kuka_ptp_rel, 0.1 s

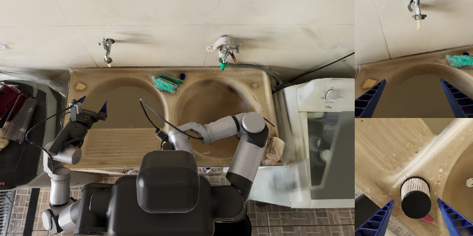R joints -88 -47 70 -136 -79 86 -28, 228 -42 61, 12 13 -98, 75 -66 0, 82. L joints 9 40 28 -134 58 49 93, 440 322 188, 93 -25 -28, -26 -97 2, 103. Camera 57 -43 1128, 30 -1 -95, -1 -100 1

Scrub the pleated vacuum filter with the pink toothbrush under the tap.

R: PTP_REL {A1 0.25, A2 0.22, A3 0.38, A4 0.19, A5 0.52, A6 -0.15, A7 -0.03}
R: GRIP(81.7)
